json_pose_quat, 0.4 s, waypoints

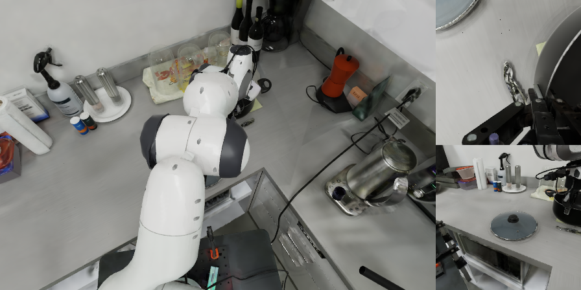R 676 -289 84, 1 0 -100, 100 1 1, 5. Camera 21 -120 971, 49 -7 -87, -15 -99 -1
{"arm": {"position": [0.676, -0.289, 0.084], "rotation": [0.003, 0.705, 0.709, 0.004], "gripper": 0.005}}

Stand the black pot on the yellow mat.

{"arm": {"position": [0.673, -0.288, 0.083], "rotation": [-0.001, 0.701, 0.713, 0.001], "gripper": 0.034}}
